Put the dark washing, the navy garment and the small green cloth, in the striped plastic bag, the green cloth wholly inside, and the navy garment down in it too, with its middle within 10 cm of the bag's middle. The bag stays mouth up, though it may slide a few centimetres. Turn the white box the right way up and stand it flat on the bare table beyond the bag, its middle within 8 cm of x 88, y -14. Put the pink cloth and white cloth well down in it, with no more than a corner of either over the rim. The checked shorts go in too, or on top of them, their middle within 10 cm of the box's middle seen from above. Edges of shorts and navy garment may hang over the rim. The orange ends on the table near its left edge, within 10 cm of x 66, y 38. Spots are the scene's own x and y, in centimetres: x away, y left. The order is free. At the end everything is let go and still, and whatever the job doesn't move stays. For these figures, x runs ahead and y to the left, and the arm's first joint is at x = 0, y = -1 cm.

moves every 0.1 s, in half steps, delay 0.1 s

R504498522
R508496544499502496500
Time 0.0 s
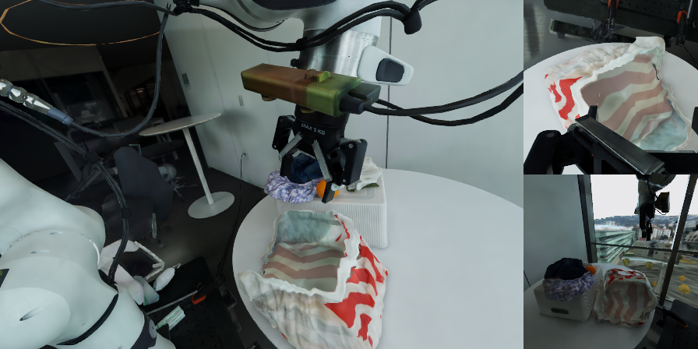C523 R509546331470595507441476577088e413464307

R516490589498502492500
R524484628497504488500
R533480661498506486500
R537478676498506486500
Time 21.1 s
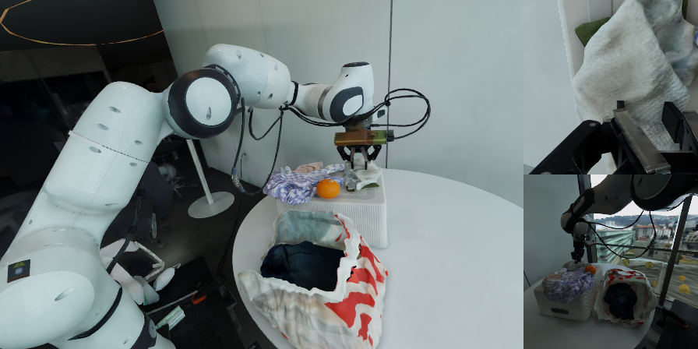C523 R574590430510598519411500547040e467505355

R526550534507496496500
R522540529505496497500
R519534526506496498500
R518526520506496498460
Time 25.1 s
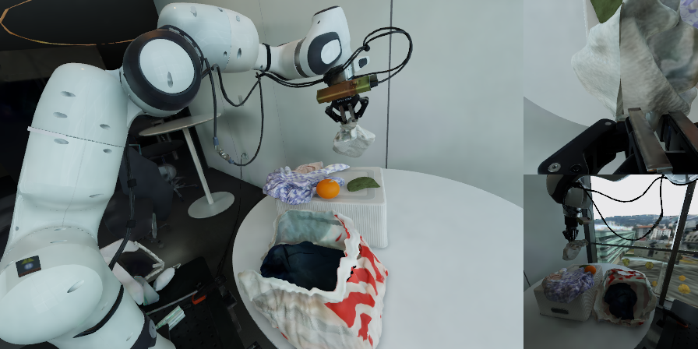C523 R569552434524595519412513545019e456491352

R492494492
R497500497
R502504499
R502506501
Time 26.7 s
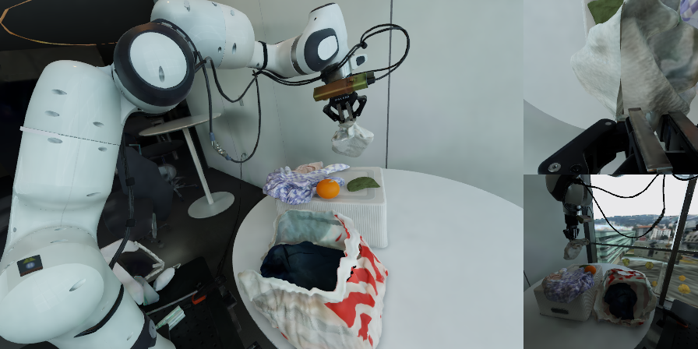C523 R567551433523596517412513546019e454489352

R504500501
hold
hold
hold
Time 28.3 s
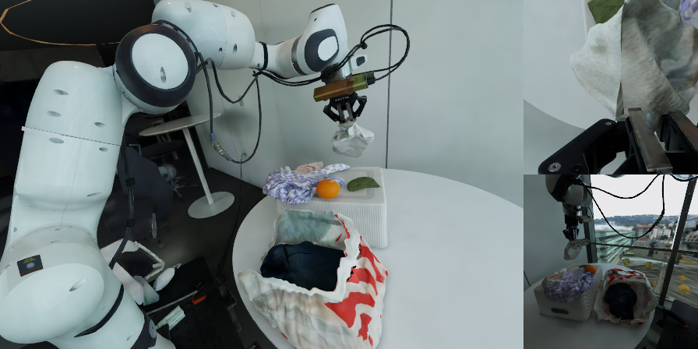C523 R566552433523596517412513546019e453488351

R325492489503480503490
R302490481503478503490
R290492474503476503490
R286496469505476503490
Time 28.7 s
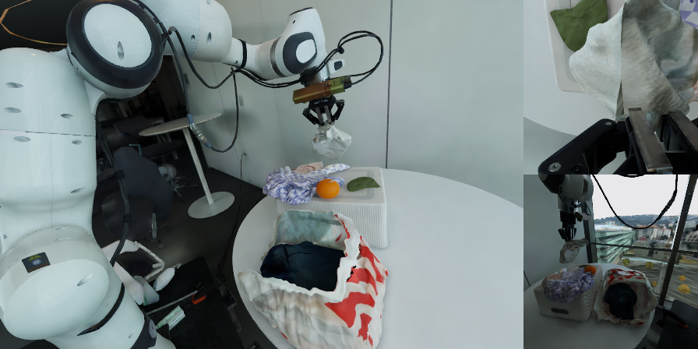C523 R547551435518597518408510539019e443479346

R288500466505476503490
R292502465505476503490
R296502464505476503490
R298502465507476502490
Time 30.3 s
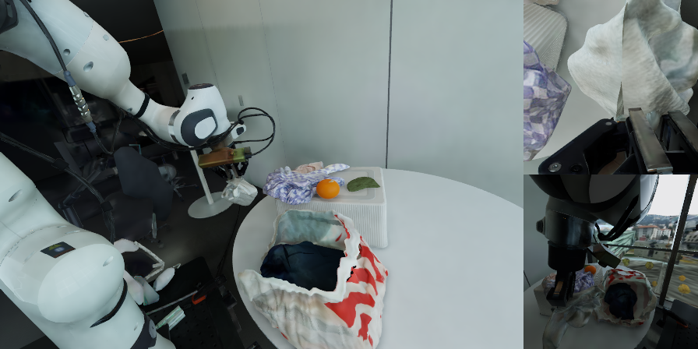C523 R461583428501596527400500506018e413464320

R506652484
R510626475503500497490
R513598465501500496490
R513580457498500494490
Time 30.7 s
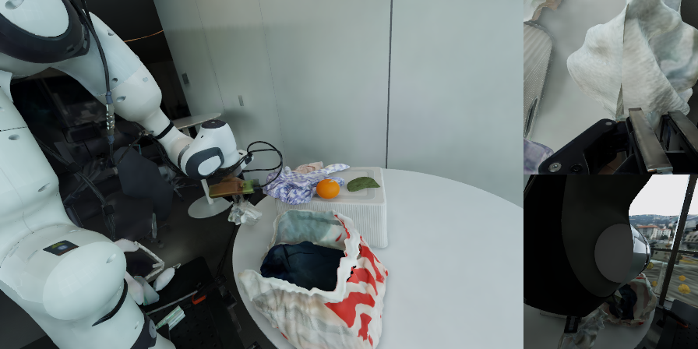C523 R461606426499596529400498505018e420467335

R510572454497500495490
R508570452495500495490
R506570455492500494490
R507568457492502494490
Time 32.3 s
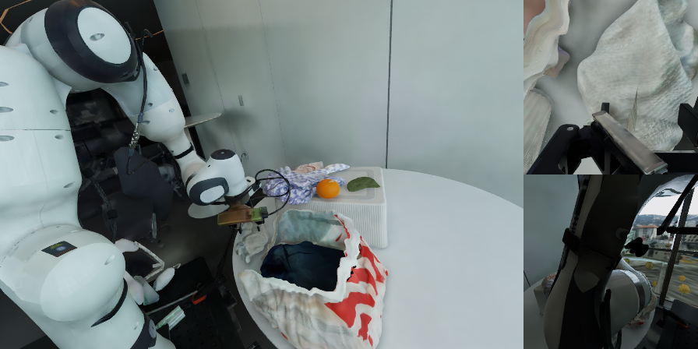C523 R464628416501598521400500505072e427474349

R497498497500500500511
hold
R498496501
R498496501
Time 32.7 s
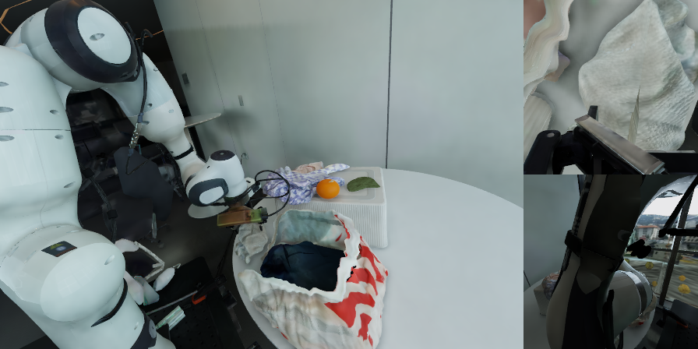C523 R464628415501598521400500506088e427474349

R498496501
R498496501
R498496501
R498496501
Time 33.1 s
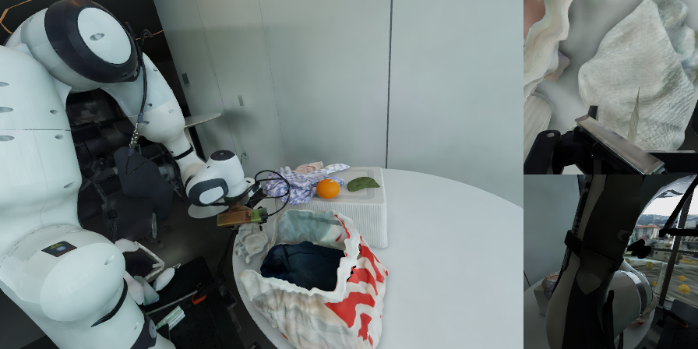C523 R464628415501598521400500505088e427474349

hold
hold
hold
hold
hold
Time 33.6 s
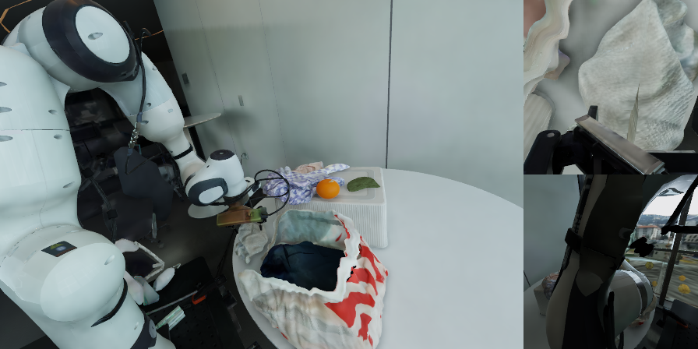C523 R464627415502598521400500505088e426474348

hold
R498478501
R498456501
R498410501
R497370497
R495336491
R492316486
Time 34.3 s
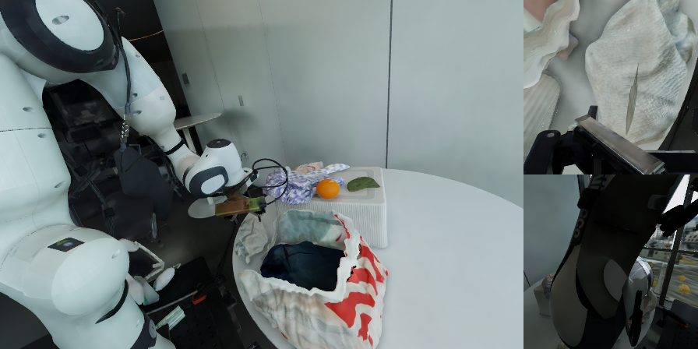C523 R464616417502598521400501504088e422470340

R494310479
R498312476
R526322474496514501500
R556330477494522502500
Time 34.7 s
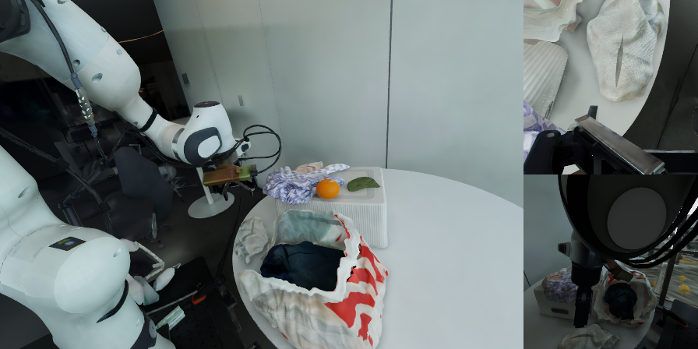C523 R462589418500597523400499504088e415464317

R605364482492540502500
R641396487488552503500
R674446490486564504500
R693484493485570506500
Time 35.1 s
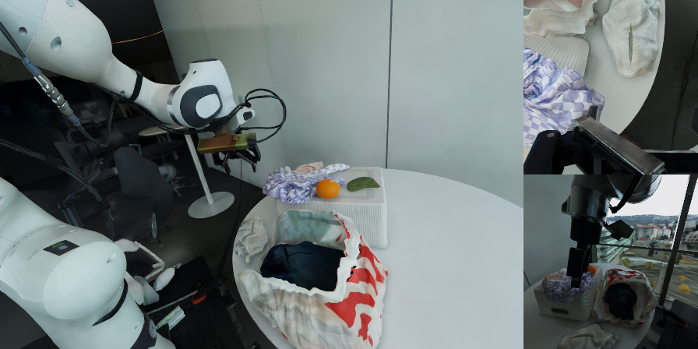C523 R473566416502597524403497522088e411464307

R705514499483572507500
R710530503482574509500
R711534505482574509500
R711532507482574509500
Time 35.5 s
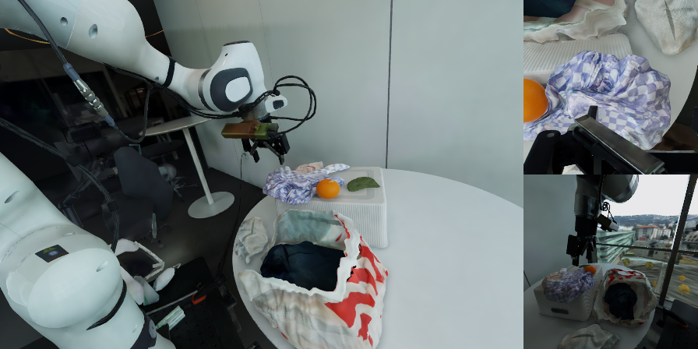C523 R499564415506598521416493554088e418464317

R709530508482574509500
R709528506484576510500
R709530506484576510500
R709530508486576510500
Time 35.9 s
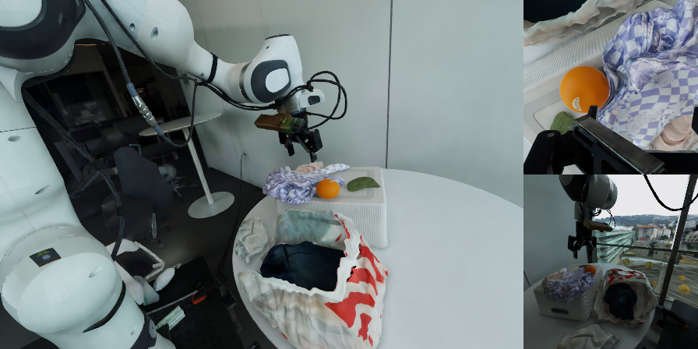C523 R526566415508599514442493581088e431469332

R699532508486572510500
R689532509488568509500
R652532509488552508500
R620530507489540507500
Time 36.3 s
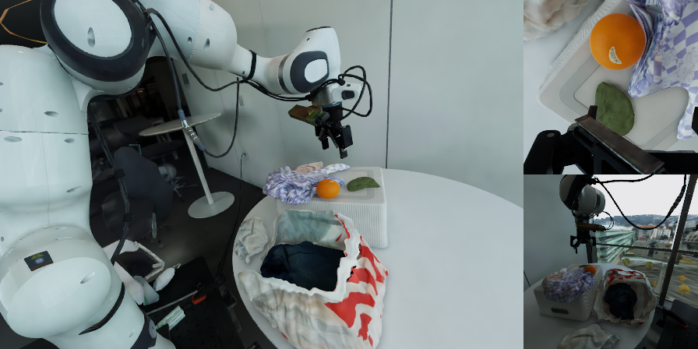C523 R550567415508599509472493596088e445479345

R578526506491526505500
R548520502493516504500
R531516498492510502500
R521514492492508502500
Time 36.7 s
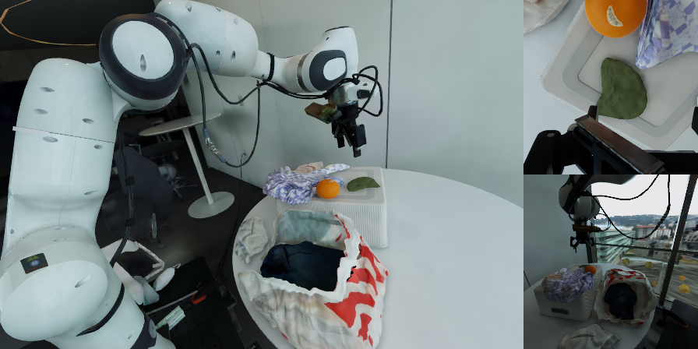C523 R560569417507599507483494598088e453487351

R518514489493508504500
R517516485493506504500
R518516489494504502500
R515514494
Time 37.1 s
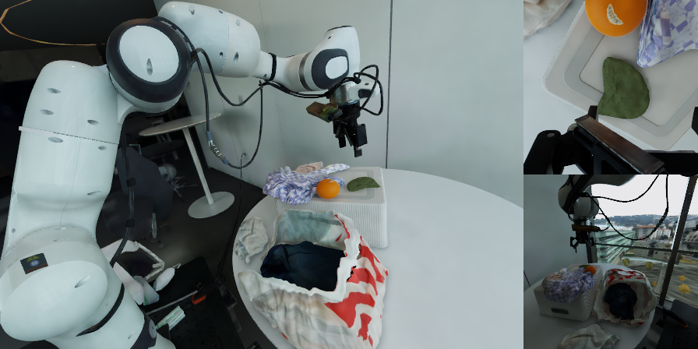C523 R561569417506600505485496599088e454489351

R508508498
hold
R498496499
R497494497
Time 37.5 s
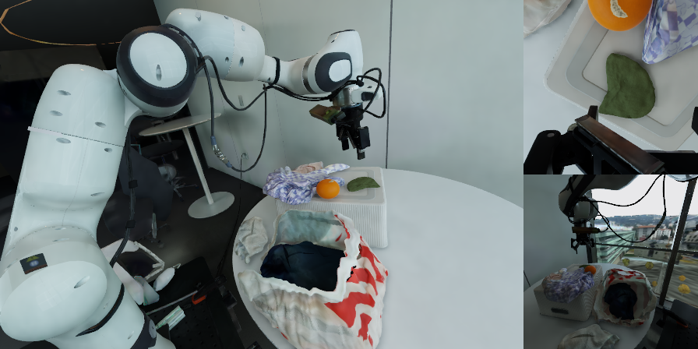C523 R563571416506600504486497599088e455491353

R497494497
R497496497
R495498497
R495498497
R495498497
R495498497
R495498497
R495498497
R495500497
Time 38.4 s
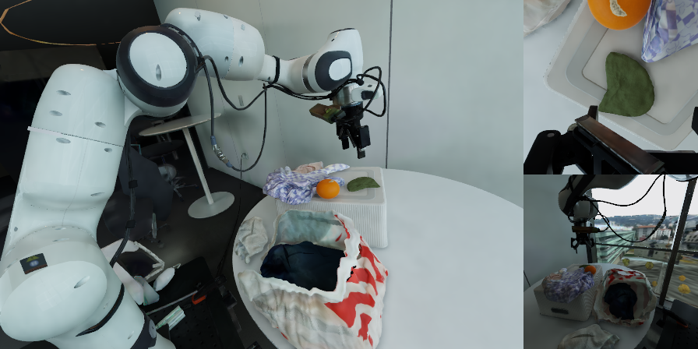C523 R563571416507600504486497599088e455491353

R495502497
R497502497
hold
hold
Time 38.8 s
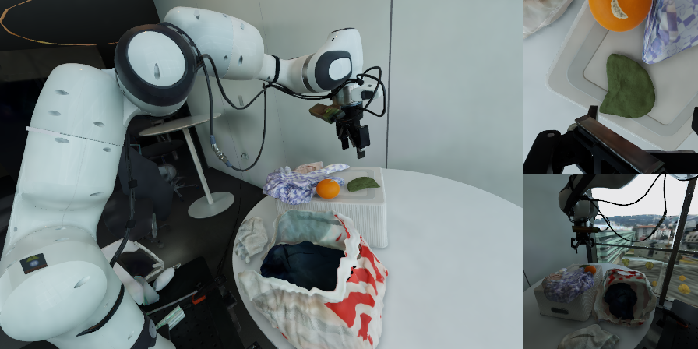C523 R563571416506600504487497599088e455490352

hold
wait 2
R505522505498492499500
R508542506497484497500
R516584512497470495500
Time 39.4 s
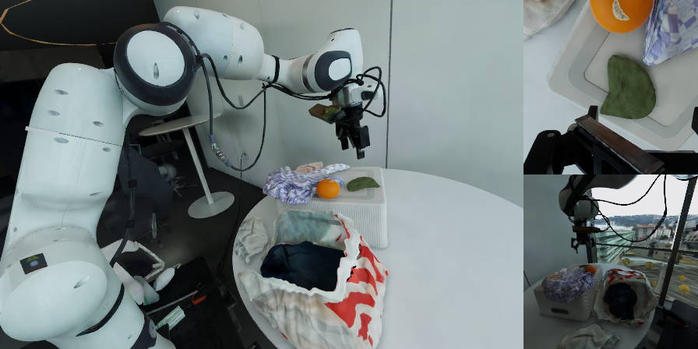C523 R562571416506600504485497599088e455490352

R527620517496460493500
R529634517496464493500
R532634512498472494500
R529610509499482496500
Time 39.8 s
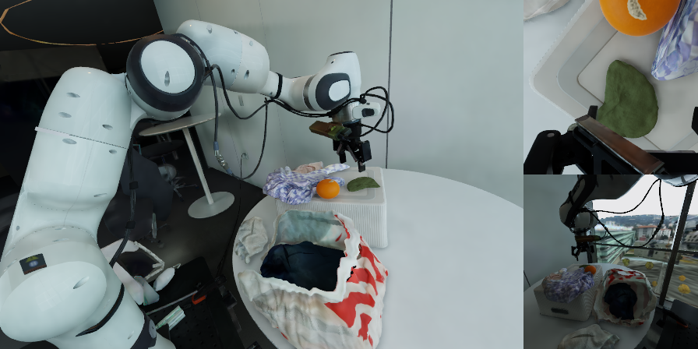C523 R562586417507600502469500595088e457494354

R524586506501488496500
R522558506501494496500
R519540507
R519524507
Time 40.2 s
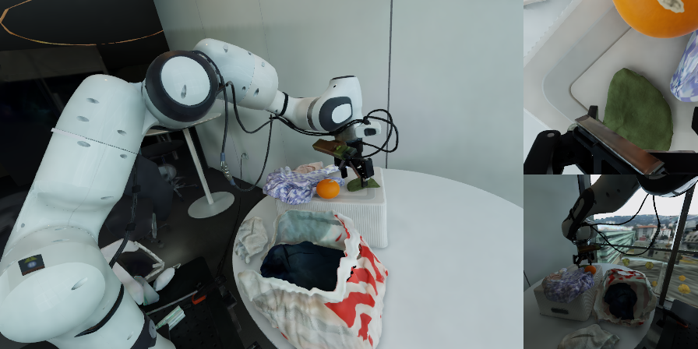C523 R564598417507600501464501593088e460498357

R518516505
R518512505
R518510505
R518510505
R518510505
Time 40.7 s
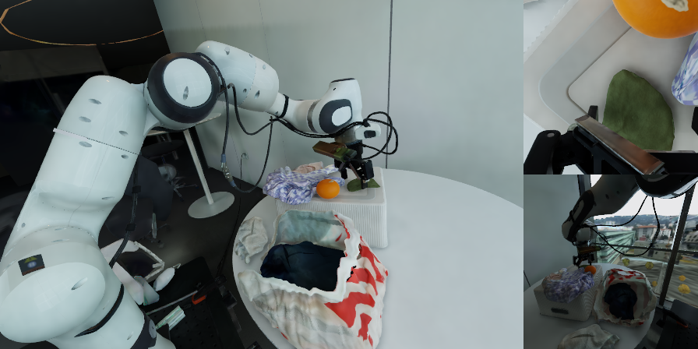C523 R564599417507600501464501593088e460499357

R516510504
R512508505
R510504506
R506500507
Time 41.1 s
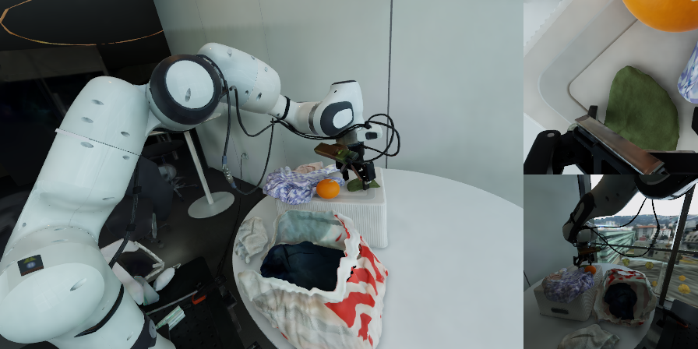C523 R565601417508600502463501593088e461500357

R503498505
hold
hold
hold
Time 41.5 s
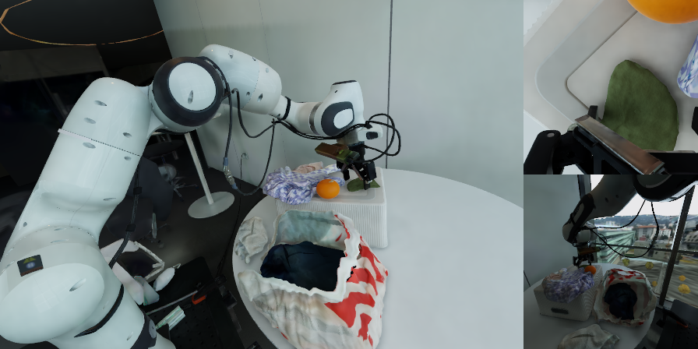C523 R566601418509600502463501593088e461501357

R498500499501500502460
R498500499501500502460
R498500499501500502460
R495502497501500502460
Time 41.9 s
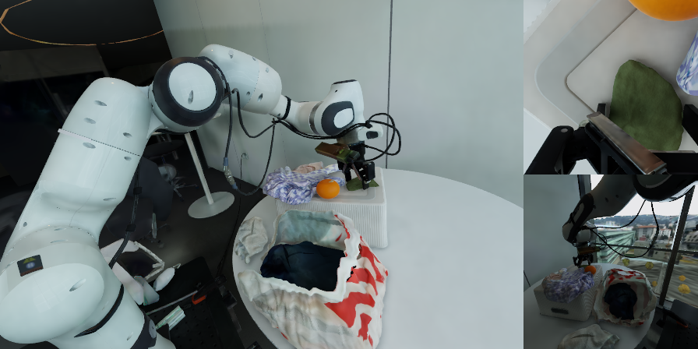C523 R567600419510600503463501593069e461501357

R494508493499500502460
R491510490499500504460
R492510492499500504460
R492510492499500504460
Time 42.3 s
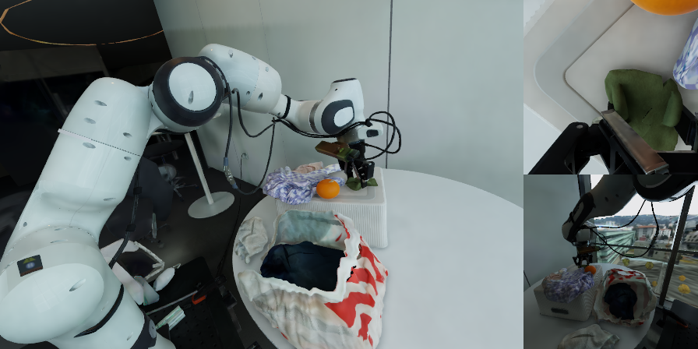C523 R567599419510599503463501593056e461501357

R490510492499500504460
R490510492
R490510492
R490510492
R490510492
R490510492
R490510492
R490510492
R490510492
R490510492
R490510492
R490510492
R490510492
R490488492
R490466492
R490420486
R491374482
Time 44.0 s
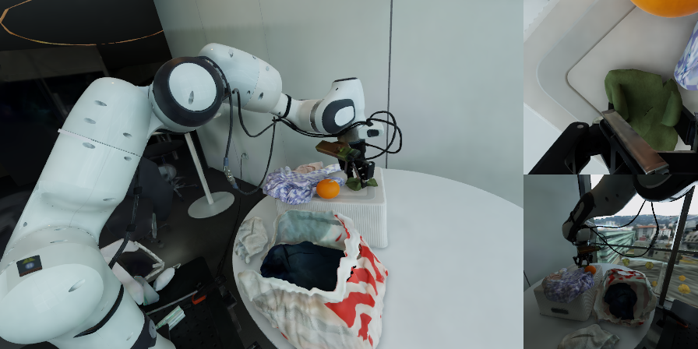C523 R567599419509600503463500593055e461500357

R491344467
R489334451
R488366449
R489404453
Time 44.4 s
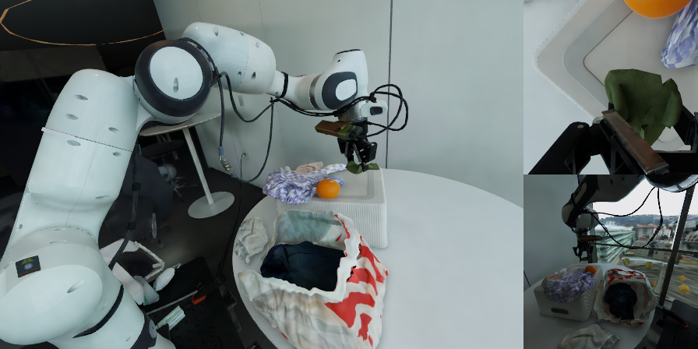C523 R567580416507600505463498593055e459495353

R489448466
R490478478495500497490
R490492484493500498490
R490494484493500498490
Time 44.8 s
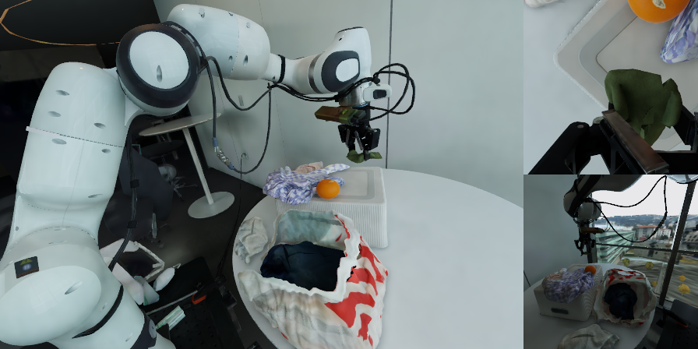C523 R566572412507600505463498593055e457491350

R492490486495500497490
R492490488
R491488490
R492488492
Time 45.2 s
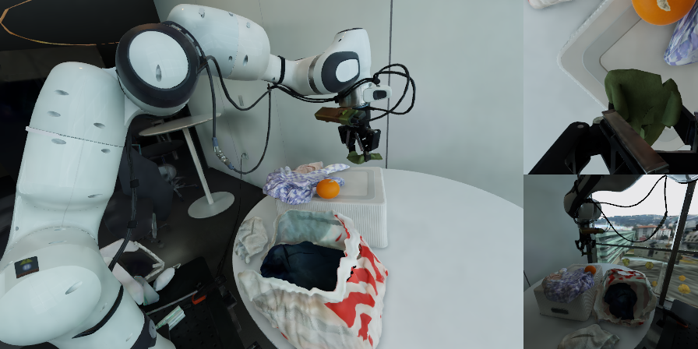C523 R566572411507600504462499593055e457490350

R493492496
R496496499
hold
R502502501
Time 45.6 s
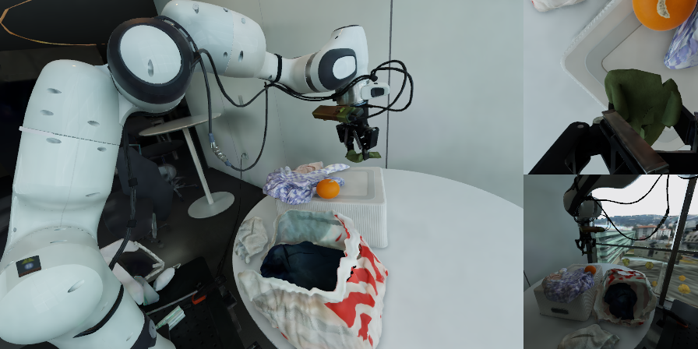C523 R565570411508600503462500593055e455489350

R504504501
R505502503
R505502503
R507500504
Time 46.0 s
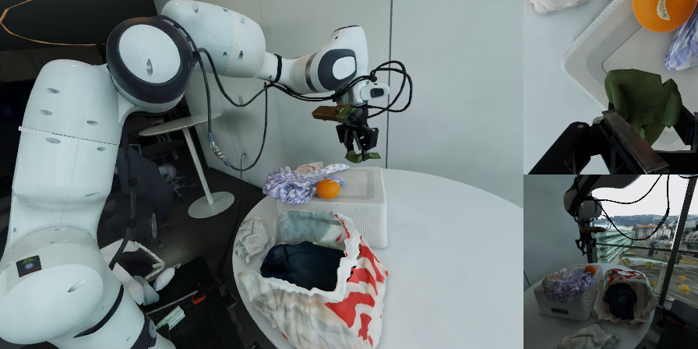C523 R565570410508600503463500593055e455488349

R505500503
R505502503
R505502503
R502502501
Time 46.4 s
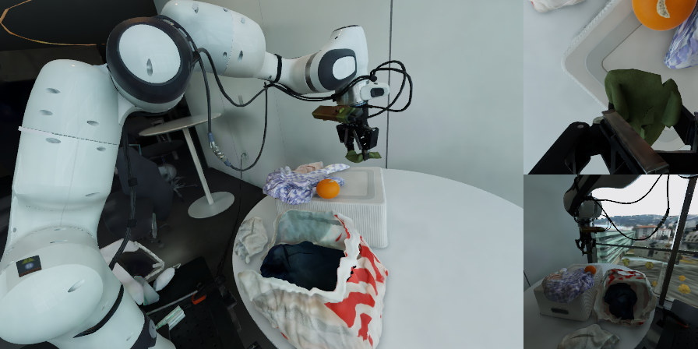C523 R565570410508600503463500593055e455488349

R502502501
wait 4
R489502489499510498490
R473500476499522496490
R441500450497542495490
R407494426496558493490
R377488405497572490490
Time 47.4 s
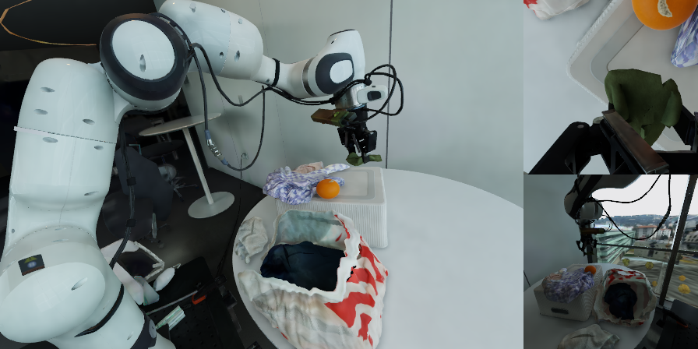C523 R564572408512599500476503597055e452486348

R357484392499580490490
R342486383499582490490
R338490382502584491490
R338494382504584491490
